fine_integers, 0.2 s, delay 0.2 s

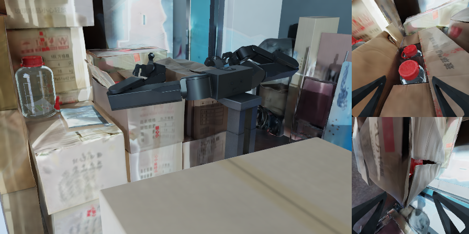R 261 -306 971, 78 0 -62, 62 -3 78, 99. L 462 181 969, 94 -5 -33, -16 -93 -32, 99. Camera -959 1178 1343, 70 -62 -34, -66 -75 0
26123,-30633,97142,17116,16662,8223,9940,46213,18092,96853,-23853,4809,-17039,9924

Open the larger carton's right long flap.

26123,-30633,97142,17116,16662,8223,9940,46916,16943,96093,-25971,5347,-15573,9924
